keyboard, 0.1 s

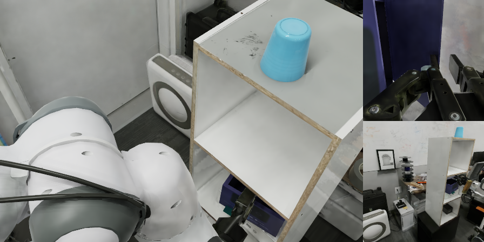R 181 798 438, 54 -16 82, -10 -99 -13, 22. Camera 745, 0 78 62, 100 0 0

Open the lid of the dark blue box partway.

> a4 r1 s6 k1 x1
